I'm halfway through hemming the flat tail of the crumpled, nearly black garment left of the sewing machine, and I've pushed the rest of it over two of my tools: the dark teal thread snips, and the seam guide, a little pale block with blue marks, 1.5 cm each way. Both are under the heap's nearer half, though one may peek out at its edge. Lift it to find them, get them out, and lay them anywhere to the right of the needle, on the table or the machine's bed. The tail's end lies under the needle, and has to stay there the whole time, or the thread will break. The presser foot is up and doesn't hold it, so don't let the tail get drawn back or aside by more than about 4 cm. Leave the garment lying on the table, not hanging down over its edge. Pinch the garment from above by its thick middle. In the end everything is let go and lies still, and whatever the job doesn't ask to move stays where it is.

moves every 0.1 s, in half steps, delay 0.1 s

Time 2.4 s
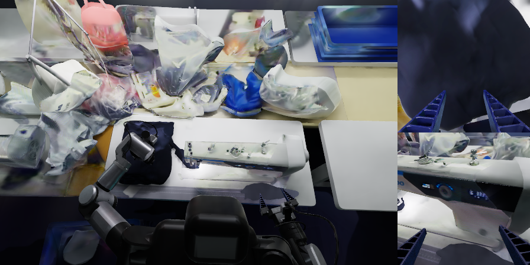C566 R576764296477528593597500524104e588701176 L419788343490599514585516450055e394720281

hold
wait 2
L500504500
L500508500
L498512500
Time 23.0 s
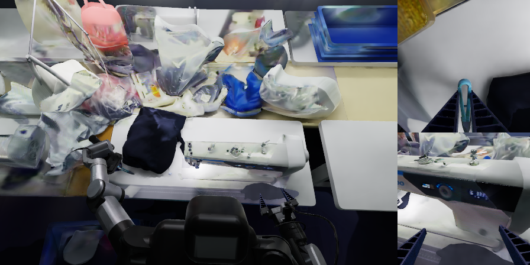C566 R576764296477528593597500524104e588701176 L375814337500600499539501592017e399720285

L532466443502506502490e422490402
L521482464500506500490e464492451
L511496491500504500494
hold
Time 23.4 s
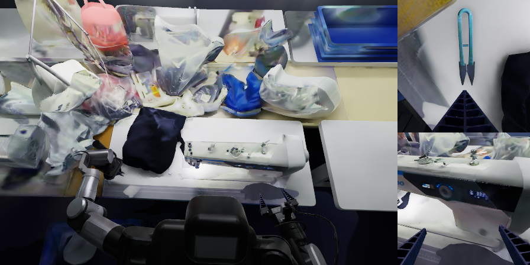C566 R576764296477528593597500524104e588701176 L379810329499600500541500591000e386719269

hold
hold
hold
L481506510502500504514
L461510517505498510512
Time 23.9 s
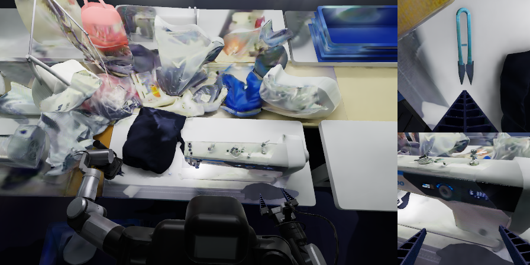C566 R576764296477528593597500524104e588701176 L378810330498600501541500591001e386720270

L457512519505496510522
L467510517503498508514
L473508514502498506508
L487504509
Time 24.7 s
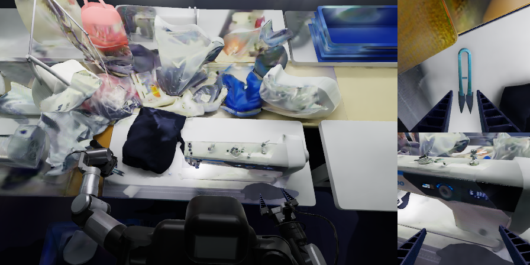C566 R576764296477528593597500524104e588701176 L368813334489599505539500592037e389720273

L493504507
L490502505502500502500
L490502505
L490504505502500504500
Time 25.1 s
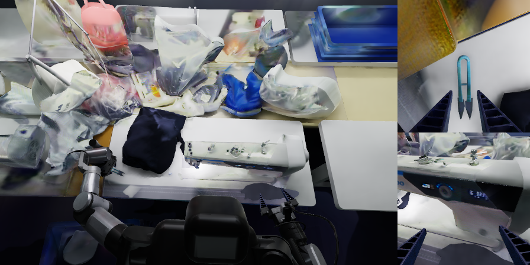C566 R576764296477528593597500524104e588701176 L366813336488599505540500592037e390721275

L494502502
hold
hold
hold
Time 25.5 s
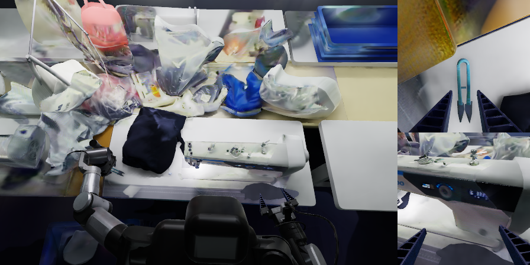C566 R576764296477528593597500524104e588701176 L365813336487599506540500592037e390721275

hold
L498504500
L496508500
L498510500
L500508502
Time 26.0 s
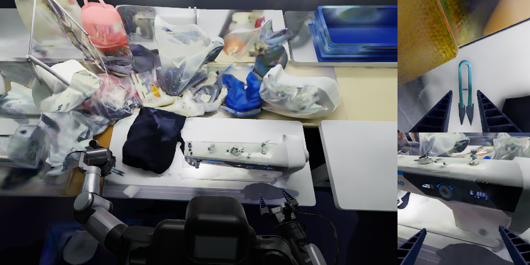C566 R576764296477528593597500524104e588701176 L364814336486599506539500592037e390721275

L500508502
L500508502
L500510502498500498500
L500506502
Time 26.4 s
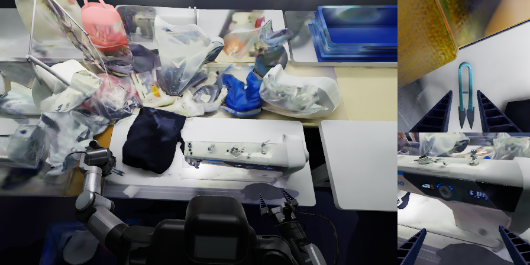C566 R576764296477528593597500524104e588701176 L364816336487599506539500592037e391722276

L500506504
L500508502
L502510502
L502510500
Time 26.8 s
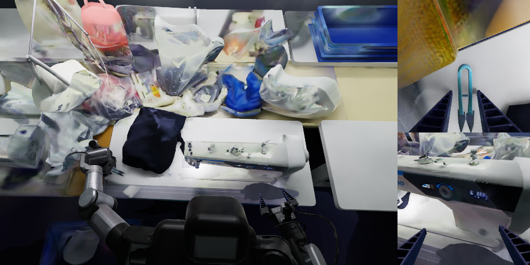C566 R576764296477528593597500524104e588701176 L364818336487599505539500592037e394722278

L502510502
L500500500
L500500500
hold
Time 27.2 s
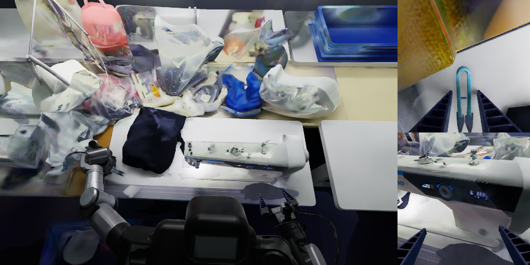C566 R576764296477528593597500524104e588701176 L363818337487599505539500592037e394722279

hold
hold
L502498500
L502498500500500500494
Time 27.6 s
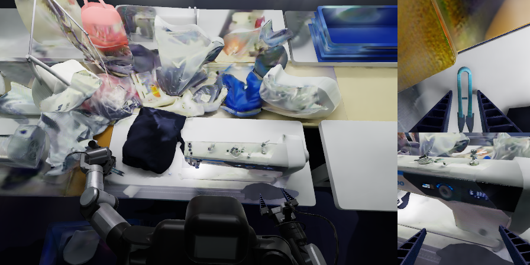C566 R576764296477528593597500524104e588701176 L363818336487599505539500592037e394722279

L502500500500500500494
L498500500500500500488
L498500500500500500488
L498500500500500500488
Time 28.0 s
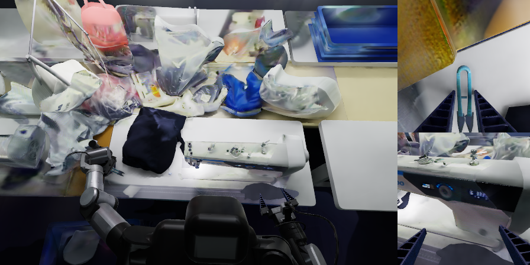C566 R576764296477528593597500524104e588701176 L364818336487599505539500592026e394722279

L500500502500500500488
L500500502500500500489
L502500500502500500491
L500500500500500500492
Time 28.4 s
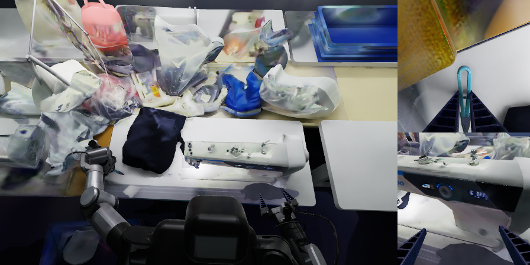C566 R576764296477528593597500524104e588701176 L364818337487599505539500592015e395722280

L498500498500500500495
L500500500500500500495
L500500500500500500504
hold
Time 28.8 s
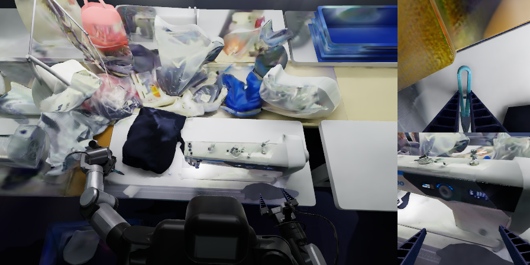C566 R576764296477528593597500524104e588701176 L364818337487599505539500592015e394722279

hold
hold
hold
L508488495
L515478489
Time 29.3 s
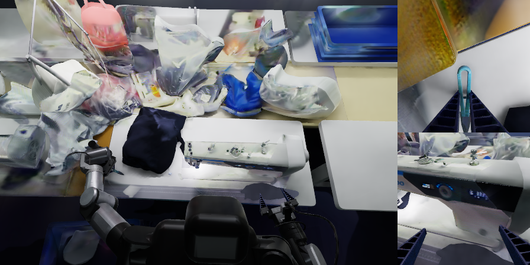C566 R576764296477528593597500524104e588701176 L364818336487599505539500592015e394722278

L515472487
L517474487
L509484493
L502494496
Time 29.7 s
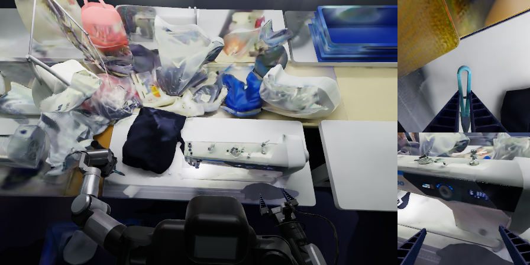C566 R576764296477528593597500524104e588701176 L367813334487599505539500592015e388721273

hold
hold
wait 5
L527500490
L555498480
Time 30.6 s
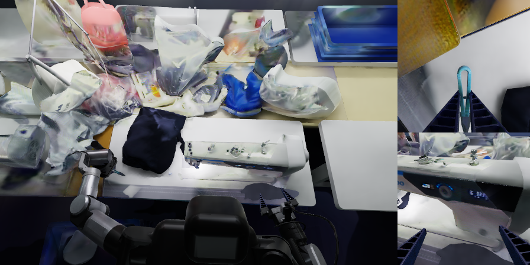C566 R576764296477528593597500524104e588701176 L368812333487599505539500592015e387720271

L566500477
L566500477
L568500474
L564500475500504500500
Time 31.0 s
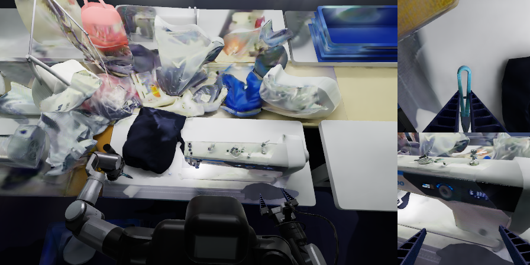C566 R576764296477528593597500524104e588701176 L381812329487599505538500592015e384720265

L564500473
L566500473
L566500475
L566500477500504500500
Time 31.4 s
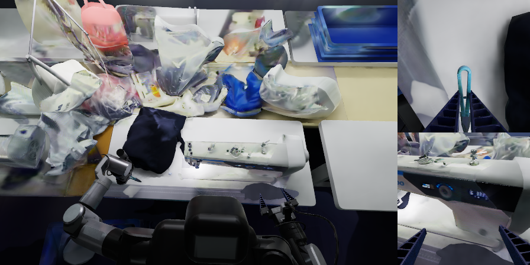C566 R576764296477528593597500524104e588701176 L393812324487599506539500592015e383721262

L572500476
L570502476e511528493
L571502480e516532497
L573500482
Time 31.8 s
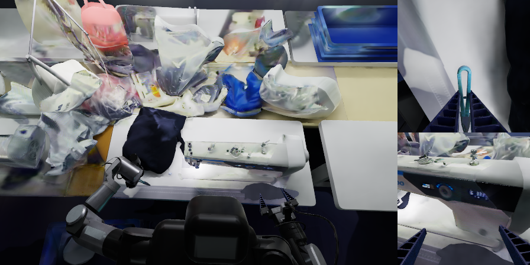C566 R576764296477528593597500524104e588701176 L407812319487599506540500592015e384724261

L571500484502504500500
L573500486
L575500486
L575500490
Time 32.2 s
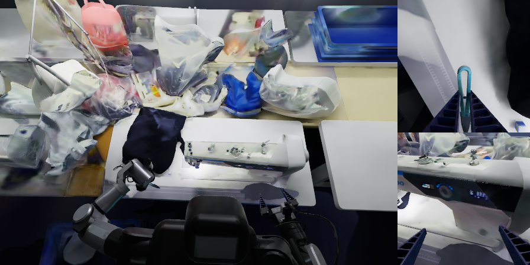C566 R576764296477528593597500524104e588701176 L421812316486599506540500592015e388729263

L575500490
L576500492
L576500492
L576500492
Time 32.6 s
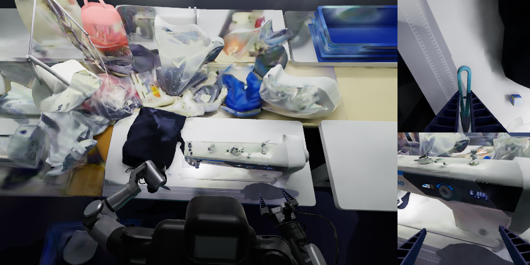C566 R576764296477528593597500524104e588701176 L435812313486599506540500592015e395735267

L576498492
L576498492e539506539
L576500492e540502543
L574500494
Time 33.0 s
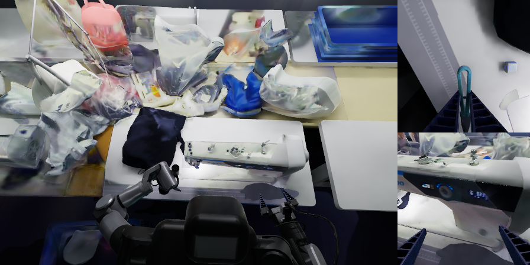C566 R576764296477528593597500524104e588701176 L450812311487599506540500592015e403739272

L574500492
L572500492
L572502492e549498538
L571502490e550490542
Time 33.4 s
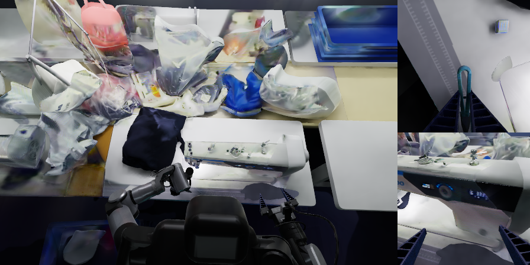C566 R576764296477528593597500524104e588701176 L465812309487599506540500591015e414742278

L570500496
L574500496
L570500498
L568502501e561486533
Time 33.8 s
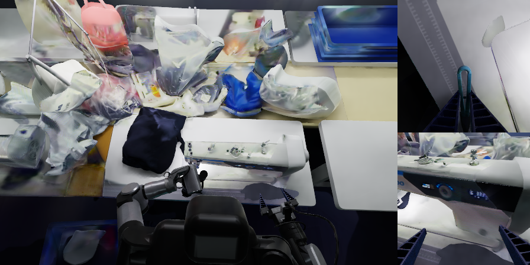C566 R576764296477528593597500524104e588701176 L480812308487599506541500591015e425741284

L570504502e561478535
L563502507
L558502503
L552504504
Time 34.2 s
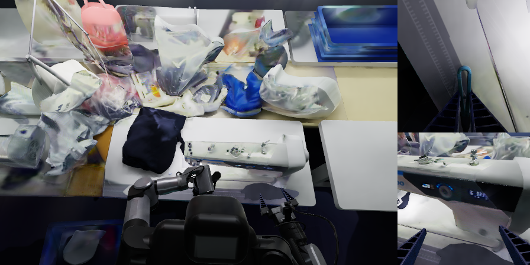C566 R576764296477528593597500524104e588701176 L493812308487599506541500591015e437739289

L546504504e546474522
L536504503e536468525
L525500508
L516508503
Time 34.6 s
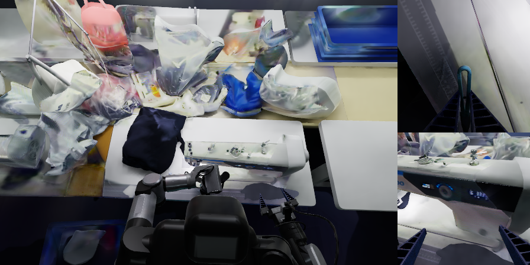C566 R576764296477528593597500524104e588701176 L502813308487599506541500591015e445735292

L510516503
L506516502e509486509
L504514500e507482513
L500510506
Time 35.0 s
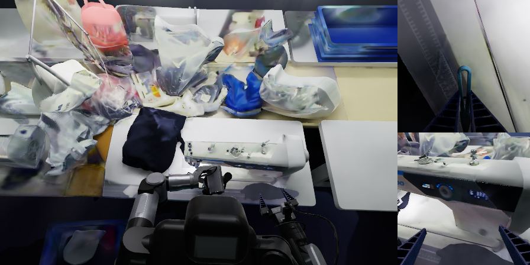C566 R576764296477528593597500524104e588701176 L505815308487599506541500591015e448734293

L500510504
L504510502
L506510502
L504508502e507490507
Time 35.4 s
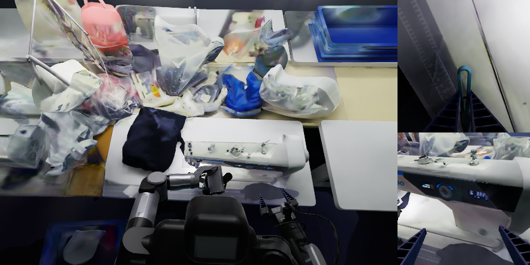C566 R576764296477528593597500524104e588701176 L505817309487599506541500591015e449733294

L502504500e505488508
hold
L496502502
hold
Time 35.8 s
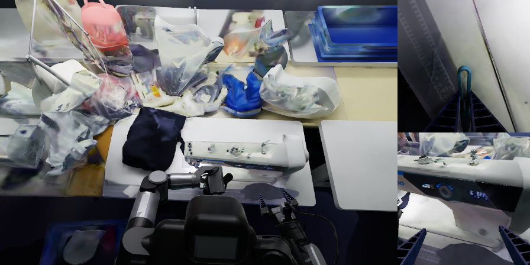C566 R576764296477528593597500524104e588701176 L505818308487599506541500591015e450732294

hold
L498502500500500500521
L498502500500500500521
L498500500500500500514
hold
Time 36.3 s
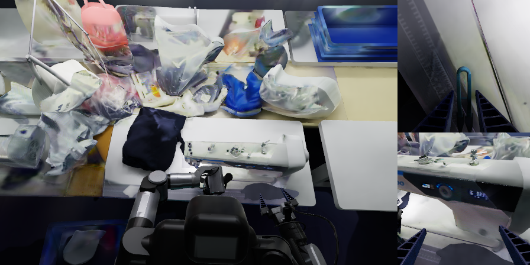C566 R576764296477528593597500524104e588701176 L505818309487599506541499591033e449732294

hold
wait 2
L484466497
L466432497500498502500
L450446504502500504500
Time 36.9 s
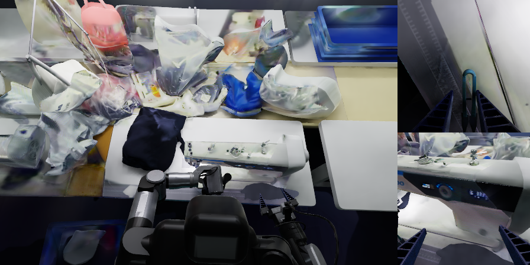C566 R576764296477528593597500524104e588701176 L502814308486599505540501592035e446731295

L442478507502500502500
L430494506502498504500
L430496506e442480507
L432496507502500504500e444476506
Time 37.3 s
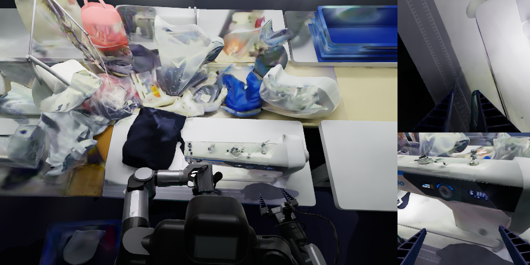C566 R576764296477528593597500524104e588701176 L489809309483598507539500592035e435728297

L431494512502498506500
L435498519
L434502527502498502500
L438502533
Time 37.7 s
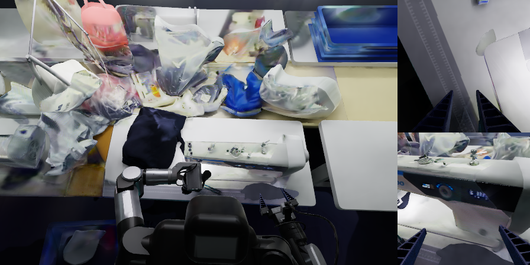C566 R576764296477528593597500524104e588701176 L474809312480598507538501593035e424724297

L445502541
L448504546
L454504548500496500500
L470502530
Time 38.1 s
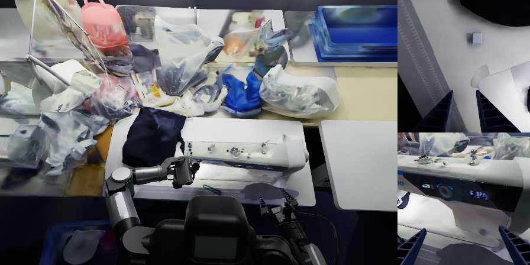C566 R576764296477528593597500524104e588701176 L463810320480598508538500593035e415721296

L476500528
L478502526
L476502528
L484502521
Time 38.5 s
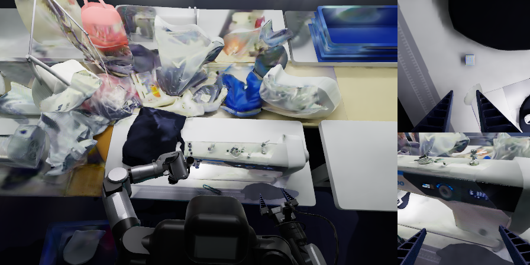C566 R576764296477528593597500524104e588701176 L457811325480598507537501593035e413720295

L485500519
L489500515
L491500513
L493500511
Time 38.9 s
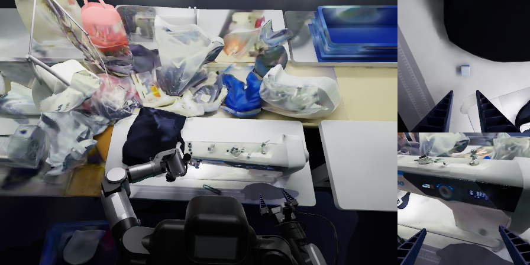C566 R576764296477528593597500524104e588701176 L454811328480598507536501593035e412719295

L493498511
L495498510502498500500
L495498512
L497498510
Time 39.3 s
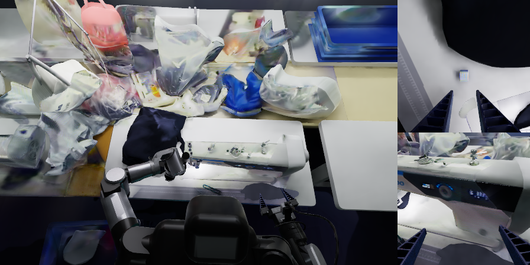C566 R576764296477528593597500524104e588701176 L453812329480598507536501593035e411719295

L499498508
L500498504
L500498504
L502498504
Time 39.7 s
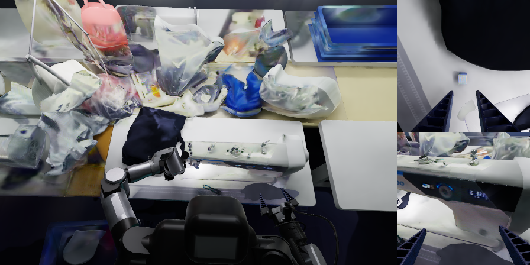C566 R576764296477528593597500524104e588701176 L452812330479598507535500594035e411719295

L502498504
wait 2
L494508502500502498500
L488514501500504498500
L480516500
L486512499500502502500
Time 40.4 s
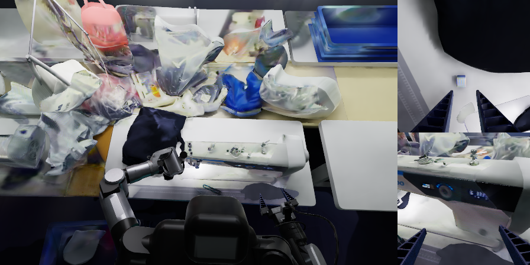C566 R576764296477528593597500524104e588701176 L451813331481598508537499593035e410719294

L490512501
L494512500
L496514498
L498512498
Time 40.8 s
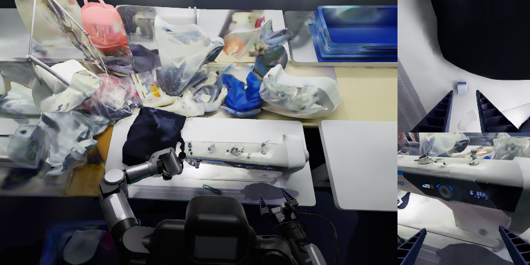C566 R576764296477528593597500524104e588701176 L449815331480598509538499593035e410720294

L496512498
L496512498
L496508498498500500466
L500504498498500500466
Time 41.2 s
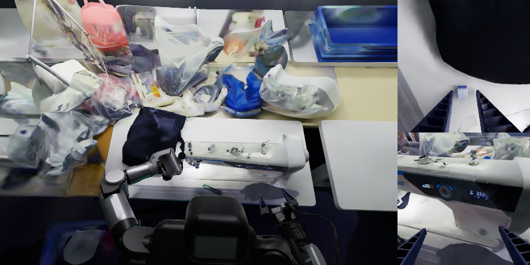C566 R576764296477528593597500524104e588701176 L449817331480598508538500593028e410721293

L500502498500500500479
L502502498500500500488
L500500498500500500488
L500500498500500500488
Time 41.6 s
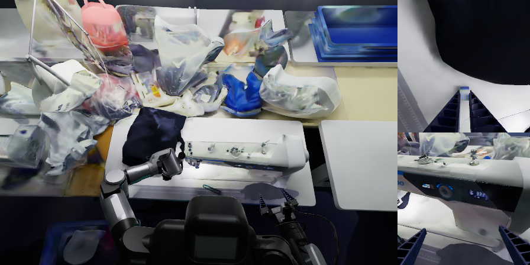C566 R576764296477528593597500524104e588701176 L449817331481598508538500593014e410721293

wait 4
L505490490
L510478479
L514470477
L516466479
L511478489
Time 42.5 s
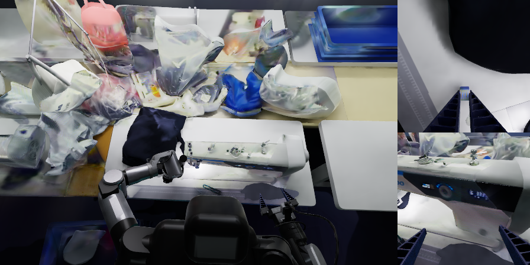C566 R576764296477528593597500524104e588701176 L450813326480598508537500593014e409720293

L506492500
L500498504
hold
hold
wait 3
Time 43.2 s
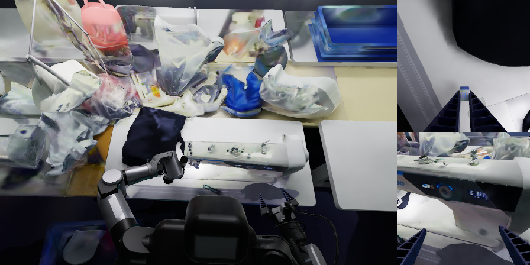C566 R576764296477528593597500524104e588701176 L451812325480598508538500593014e409719293

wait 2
L524500480
L547498460500502500490
L560500447498506498490
L535500467
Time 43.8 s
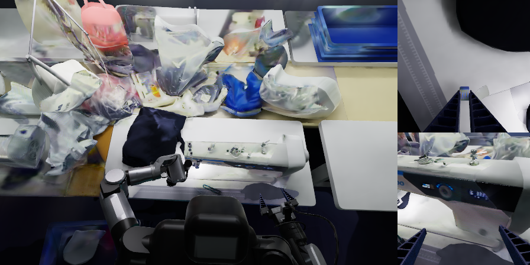C566 R576764296477528593597500524104e588701176 L457811321481598508538500593014e411720294

L537500467
L547500460500502502490
L564500451500506500490
L538500471
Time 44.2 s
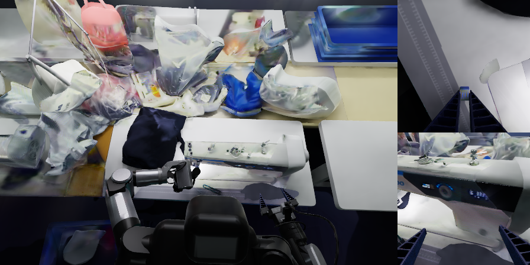C566 R576764296477528593597500524104e588701176 L466811313480598508539500592014e416723295

L540500475
L552500474
L572502466500504498490
L541502481
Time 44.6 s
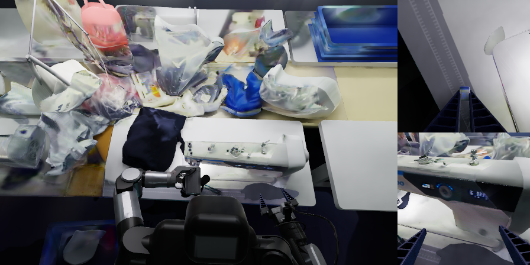C566 R576764296477528593597500524104e588701176 L477811307481598508541500591014e424726296

L541502487
L547502490
L553502488
L538504493
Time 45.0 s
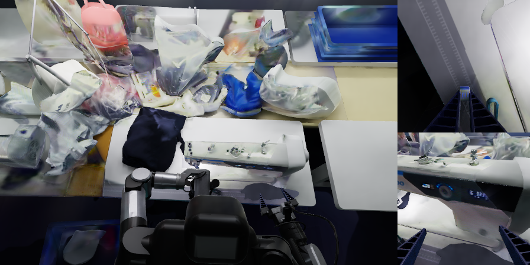C566 R576764296477528593597500524104e588701176 L487811304482598509542500591014e433728297

L530504494e535490509
L518510495e525488508
L510516499
L506518498
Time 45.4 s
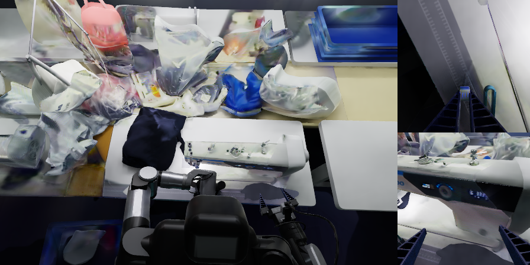C566 R576764296477528593597500524104e588701176 L492813303481598509542500591014e439728298

L504514498
L502512496
L504512496
L504512498e510496503
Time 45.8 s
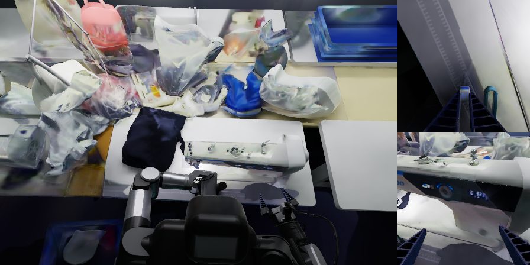C566 R576764296477528593597500524104e588701176 L493815303481598509541500591014e441729297

L504512498e510494503
L502508500
L502504498
hold
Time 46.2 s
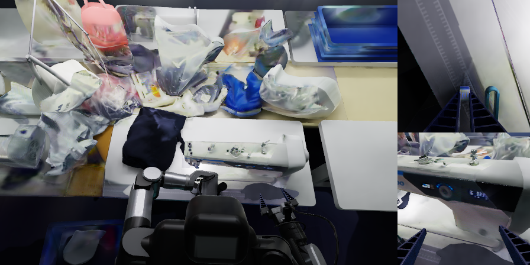C566 R576764296477528593597500524104e588701176 L494817303481598509542500591014e442728298

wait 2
L500502498500500500516
L500502498500500500516
L500502500500500500513
hold
